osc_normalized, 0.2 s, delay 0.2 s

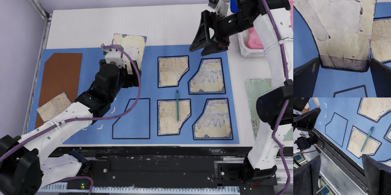R 391 -116 236, 7 74 -67, 19 -67 -72, 66. L 361 132 133, 86 -22 -47, -14 -97 20, 80. Camera 4 6 849, 33 7 -94, 3 -100 -7

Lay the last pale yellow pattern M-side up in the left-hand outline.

[0.042, 0.057, 0.013, 0.083, -0.037, 0.011, -0.49, -0.014, -0.113, 0.057, -0.037, -0.058, -0.131, -0.65]
